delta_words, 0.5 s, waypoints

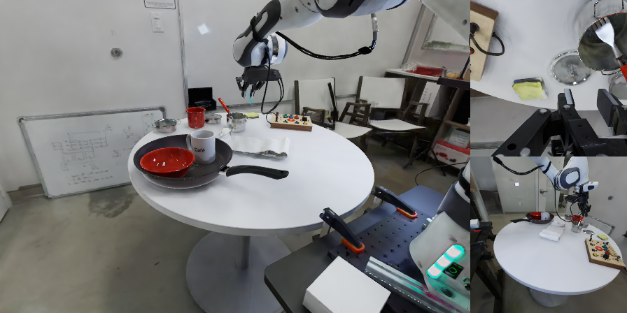R 63 257 1079, -11 90 42, -96 0 -27, 32. Camera 417, 1 47 88, 100 -3 0

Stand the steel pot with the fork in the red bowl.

R left 3 down 101 near 4 ccw 1 open 1
